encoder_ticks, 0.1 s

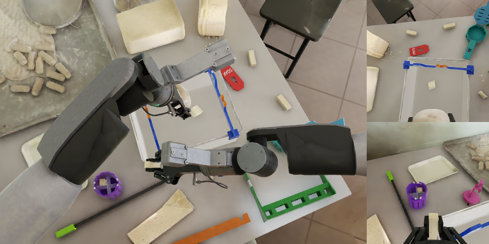R joints 62 56 -94 -119 61 15 -3, 378 27 136, 38 76 -52, 91 -42 5, 13. L joints -82 14 77 -82 -18 65 -59, 480 -84 219, 19 -34 -92, -98 -7 -17, 62. Camera 181 27 968, 30 -12 -94, -38 -93 0
2757,2688,976,696,2741,2221,2010,13,1113,2213,2922,1114,1839,2782,1378,62

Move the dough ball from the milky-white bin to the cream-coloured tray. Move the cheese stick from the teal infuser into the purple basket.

2708,2622,969,735,2715,2142,1962,12,1102,2216,2937,1114,1802,2778,1403,60
